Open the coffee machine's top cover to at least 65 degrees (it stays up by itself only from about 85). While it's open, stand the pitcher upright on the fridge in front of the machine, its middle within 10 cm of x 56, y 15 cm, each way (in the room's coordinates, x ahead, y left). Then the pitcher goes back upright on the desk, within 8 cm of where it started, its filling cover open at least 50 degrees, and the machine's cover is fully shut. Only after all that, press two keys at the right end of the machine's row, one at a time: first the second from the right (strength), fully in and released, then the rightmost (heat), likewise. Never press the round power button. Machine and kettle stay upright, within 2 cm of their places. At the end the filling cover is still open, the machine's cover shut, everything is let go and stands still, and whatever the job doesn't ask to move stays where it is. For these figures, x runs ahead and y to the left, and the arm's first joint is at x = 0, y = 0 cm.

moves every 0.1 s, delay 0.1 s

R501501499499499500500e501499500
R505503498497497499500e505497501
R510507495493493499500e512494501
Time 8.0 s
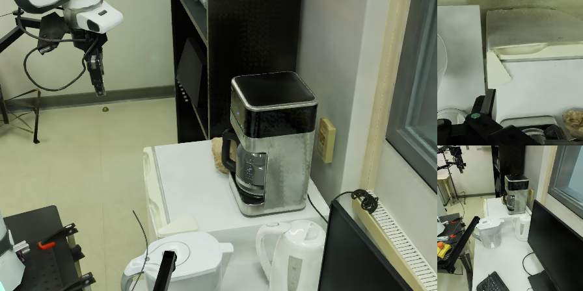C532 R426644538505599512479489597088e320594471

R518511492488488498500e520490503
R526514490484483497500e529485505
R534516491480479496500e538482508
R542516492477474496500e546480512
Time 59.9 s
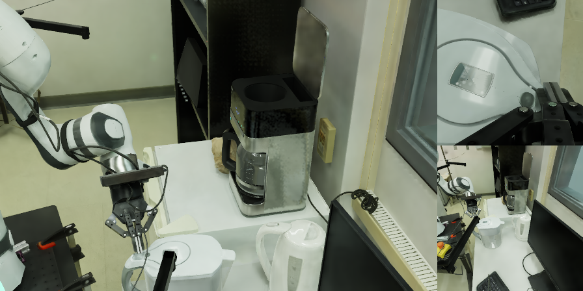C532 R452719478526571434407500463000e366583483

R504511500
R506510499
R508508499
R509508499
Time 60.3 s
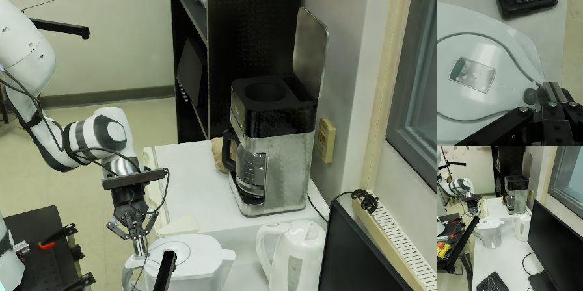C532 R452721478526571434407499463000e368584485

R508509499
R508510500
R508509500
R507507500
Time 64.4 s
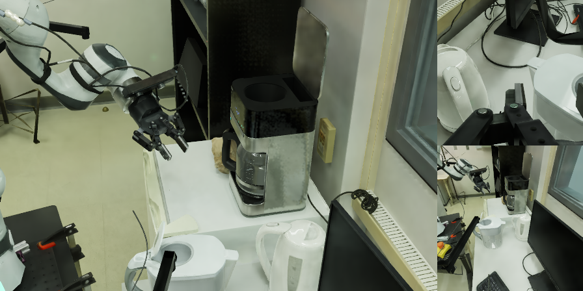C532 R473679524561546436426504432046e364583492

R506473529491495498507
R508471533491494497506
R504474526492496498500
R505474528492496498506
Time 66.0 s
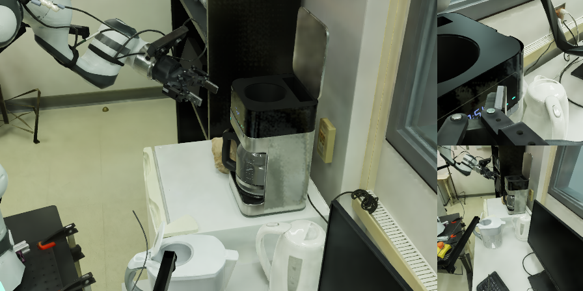C532 R492661563583528452449503414073e374588508

R506473532494495496506
R508470538494494496500
R505475531495496497500
R507475532495496497505
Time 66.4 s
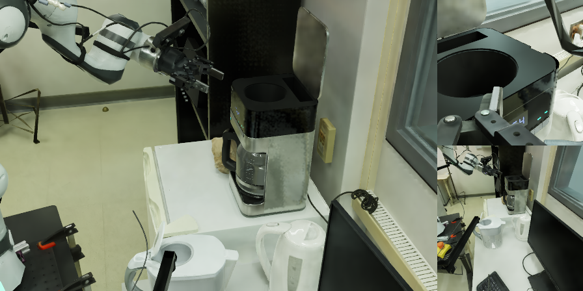C532 R497655574588522457456502410079e377590512

R511474533495495497505
R514471537495494496500
R509475528496496497500
R513475527496497497500
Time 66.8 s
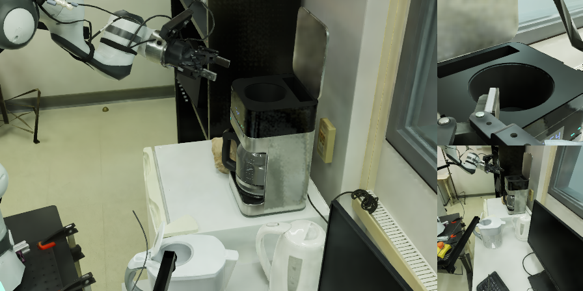C532 R502650583591517463462502408084e380592516

R517473528496497497500
R523470531496496496500
R528469530496497496500
R532469528496497496500
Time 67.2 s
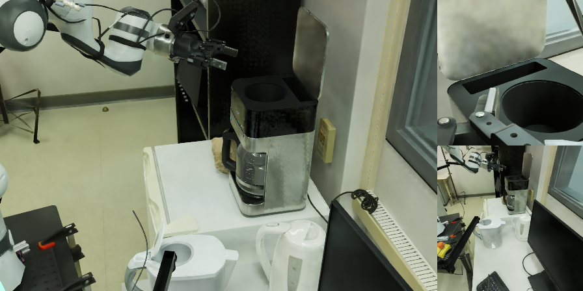C532 R508646590593513466466502406084e383595520

R534469527496498496500
R524474520497499497500
R525474520497499497500
R527473520497499497500
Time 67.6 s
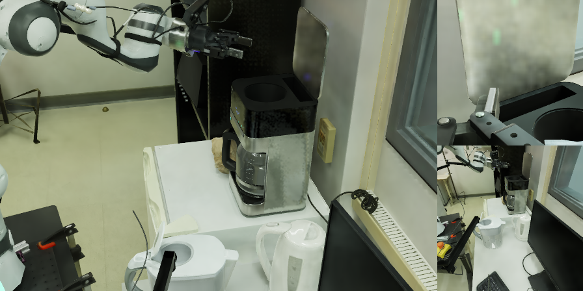C532 R519641596595508470469501405084e388599524

R532470522497499496500
R526473518498500497500
R529474517498500497500
R532475517498500497500
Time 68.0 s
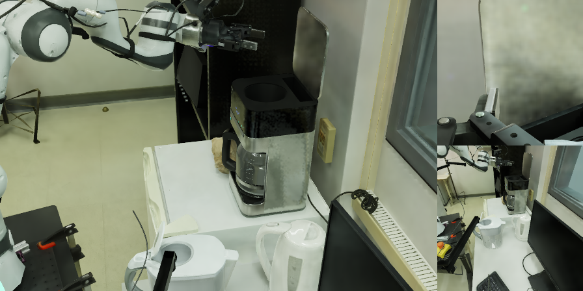C532 R529636601596504472472501404084e394605529

R535474518498500497500
R540476514498500498500
R543479512
R540481510
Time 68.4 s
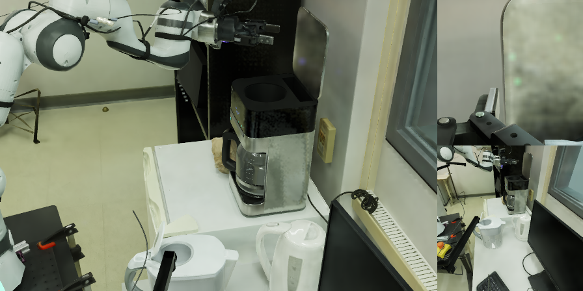C532 R539634603596501473473500404084e399611532

R537484505
R531485503
R526486501
R518486502
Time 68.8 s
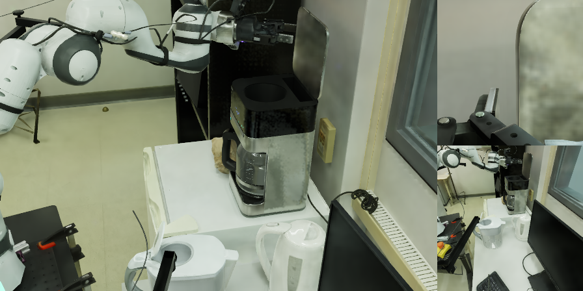C532 R553633602596499474474499404084e407621534

R510486499501503501500
R504486497501503501500
R501487496501503502500
R499487495501503502500
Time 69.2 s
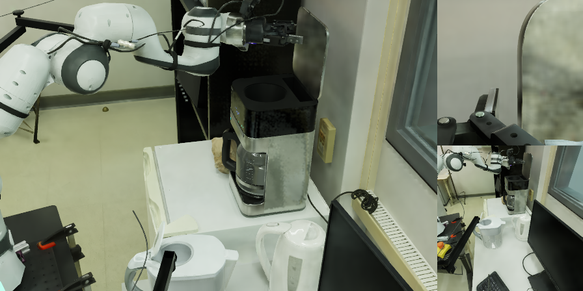C532 R558633601596498473473499404084e411625534

R498486494501502502500
R498487494501502503500
R498487494501502503500
R496487495501502503500
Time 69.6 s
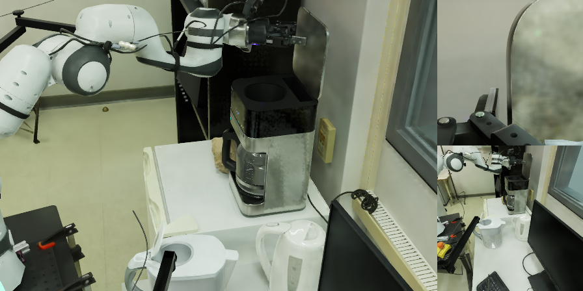C532 R559633598596498472472499404084e412626534

R494487498501502502500
R493487500501502502500
R492487502501502502500
R491487502501502502500
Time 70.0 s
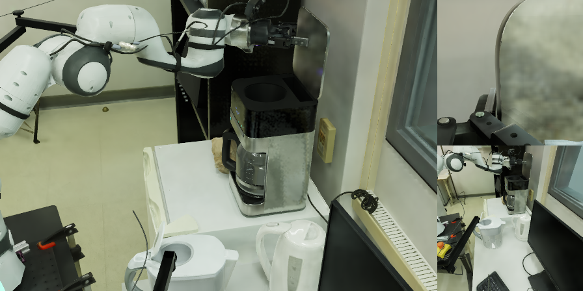C532 R560633597596498472472499404084e412626533

R491487502501502502500
R491488502501502502500
R492491501
R494494499
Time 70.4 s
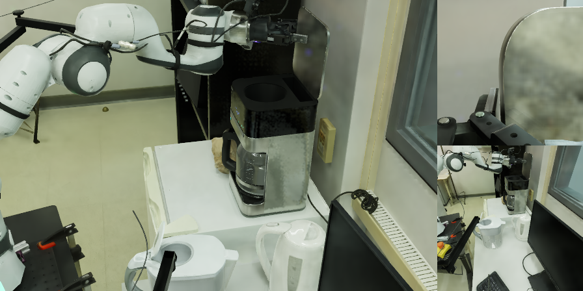C532 R559630598596499472472500404084e412625534

R496498497
R498500497
R499502497
R499502498
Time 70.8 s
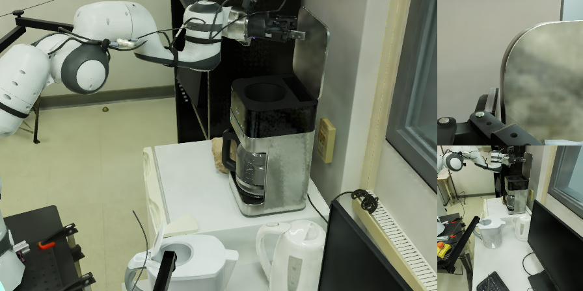C532 R558629598596500470470500404084e411625534

R499503499
R499503500
R499502500
hold
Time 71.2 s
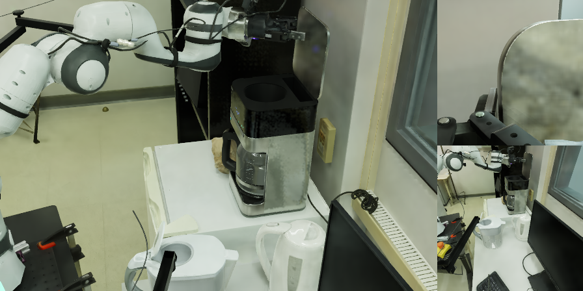C532 R558629598595500470470499405084e411625534

hold
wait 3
R493499494501501500500
R487499488501502500500
R479499485501503500500
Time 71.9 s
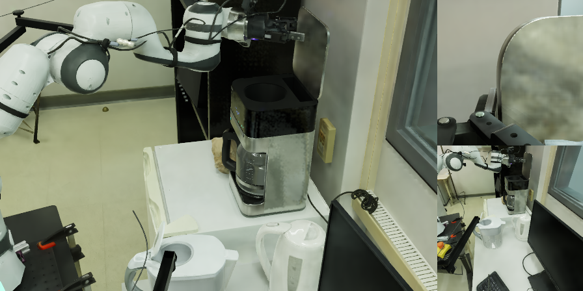C532 R558630597595500470470499405084e410624534

R474499481501504500500
R470499480501504499500
R467499481501504499500
R469498488501503498500
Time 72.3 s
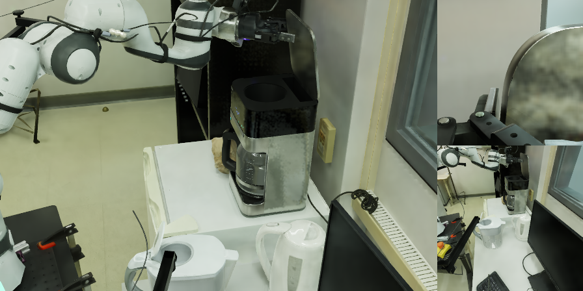C532 R549630594594501465466498406084e405616532

R471498498
R475499511
R479500521
R478503522
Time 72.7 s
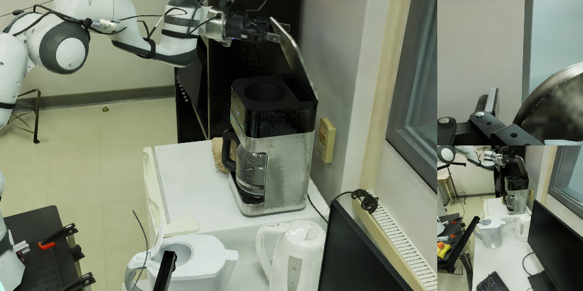C532 R541630596593501464464498407084e400612532

R477507520502499499500
R473515510503499501500
R469521501503498502500
R467528494504497503500
